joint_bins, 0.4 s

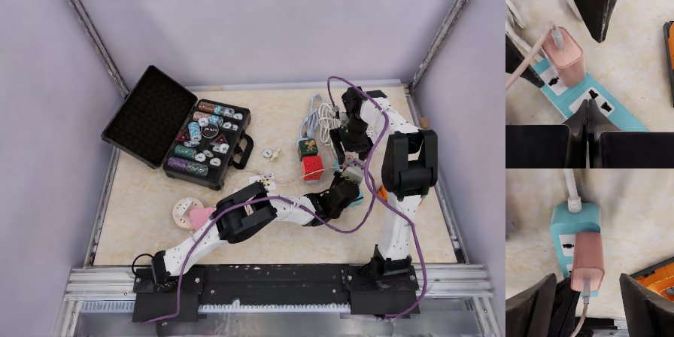R joints 7 119 96 -67 1 -3, 361 -264 76, -1 0 -100, 17 -99 0, 64. L joints -70 143 97 26 -36 -11, 308 -257 49, 81 -51 -29, -54 -84 -1, 0. Camera -173 22 982, 49 3 -87, 0 -100 -4

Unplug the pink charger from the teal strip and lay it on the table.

127 128 126 130 128 128 185 128 128 128 128 128 128 0
